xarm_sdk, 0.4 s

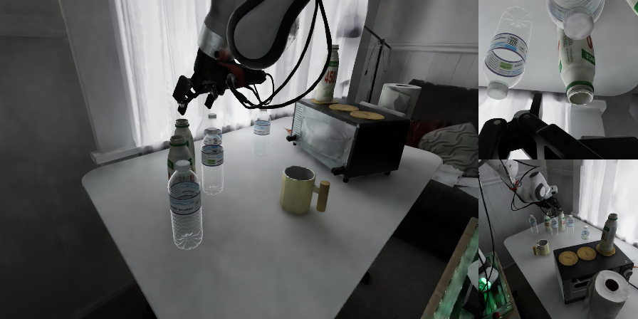R 662 195 237, 48 9 -87, -19 98 -1, 88. Camera 109 497 399, 69 -58 -44, -63 -78 3
arm.set_servo_cartesian([661.7, 194.5, 236.5, -179.6, 29.5, -168.8])
arm.set_gripper_position(850)

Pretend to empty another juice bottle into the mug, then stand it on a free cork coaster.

arm.set_servo_cartesian([668.5, 195.7, 231.9, -179.6, 29.8, -169.0])
arm.set_gripper_position(846)
